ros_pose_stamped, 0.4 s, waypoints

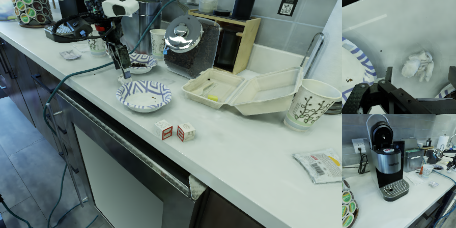R 569 -188 41, 18 -8 -98, 31 95 -2, 80. Camera 218 -685 302, 64 52 -57, 67 -74 7
pose: {position: {x: 0.5686, y: -0.1883, z: 0.0405}, orientation: {x: 0.154, y: 0.983, z: -0.028, w: 0.096}}
gripper: {position: 0.0798}

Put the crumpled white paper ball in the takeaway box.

pose: {position: {x: 0.5763, y: -0.1889, z: 0.0177}, orientation: {x: 0.148, y: 0.984, z: -0.018, w: 0.099}}
gripper: {position: 0.0804}
